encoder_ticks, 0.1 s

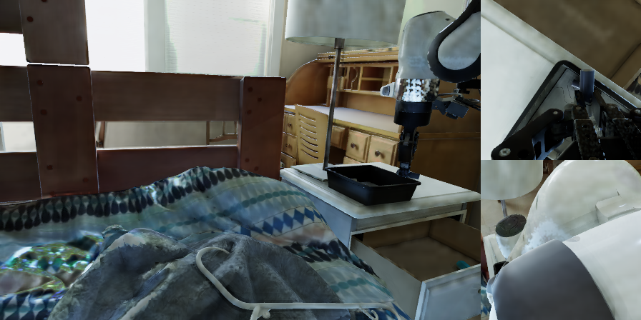R joints -28 21 9 -136 -22 156 -9, 478 -160 153, -1 -8 -100, -16 98 -8, 14. Camera 280 671 359, 63 -73 -25, -75 -66 4
1724,2286,2152,505,1803,3825,1949,14

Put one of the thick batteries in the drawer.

1711,2172,2157,353,1854,3877,2024,0
